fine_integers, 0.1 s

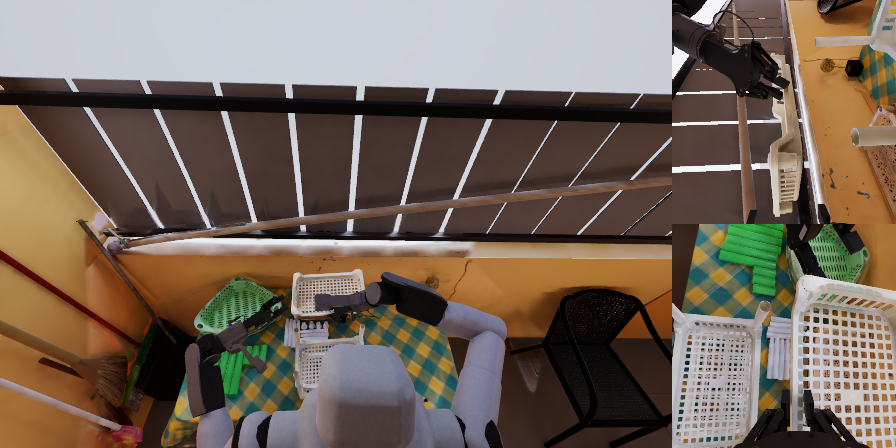R 362 70 377, 18 54 -82, 96 7 26, 13. L 395 237 373, 62 -79 0, -1 0 -100, 62. Camera -74 72 1280, 68 -2 -73, -1 -100 2
36151,7032,37709,-18323,-21144,-8112,1301,39457,23740,37278,-6389,18427,-18380,6222

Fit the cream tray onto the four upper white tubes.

36143,7127,37883,-18274,-21128,-8155,0,40050,22984,37163,-6333,18488,-18425,6290
